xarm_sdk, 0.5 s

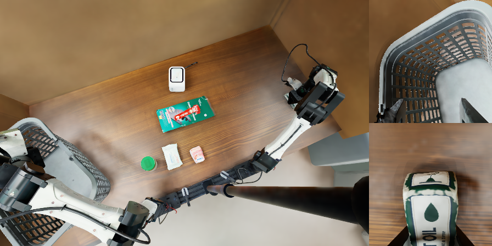R 232 -627 14, -4 4 -100, 2 -100 -4, 35. L 312 547 380, 57 54 -61, 21 -82 -53, 45. Camera 52 100 936, 30 -12 -95, -37 -93 0
right.set_servo_cartesian([231.8, -627.5, 14.2, -177.9, 2.5, 1.3])
right.set_gripper_position(291)
left.set_servo_cartesian([312.3, 547.5, 380.2, -138.8, -35.7, -12.8])
left.set_gripper_position(377)

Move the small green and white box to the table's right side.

right.set_servo_cartesian([238.3, -636.8, 15.1, -178.9, 0.8, 1.5])
right.set_gripper_position(0)
left.set_servo_cartesian([312.3, 547.5, 380.4, -138.7, -35.8, -12.8])
left.set_gripper_position(380)
